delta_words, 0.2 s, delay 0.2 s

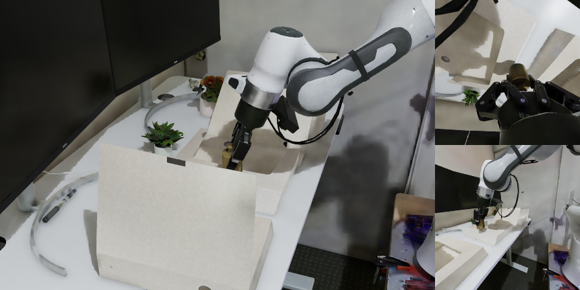R 40 614 999, -32 95 1, -2 0 -100, 53. Camera 745, 0 50 87, 100 -1 0

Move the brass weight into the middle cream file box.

R right 6 up 32 away 60 cw 4 tipleft 2 close 19
